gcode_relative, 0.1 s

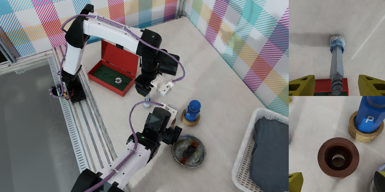R 281 -104 102, 60 43 -67, 58 -81 0, 78. L 280 55 133, 0 1 -100, -87 -50 0, 47. Camera 46 -413 865, 23 50 -83, 91 -42 0

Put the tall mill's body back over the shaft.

T1 G91 G1 X2.8 Y1.5 Z-3.1 A0.0 B0.0 C0.0 S78.8
T2 G91 G1 X9.9 Y1.1 Z10.4 A-1.2 B-0.6 C-0.4 S74.2
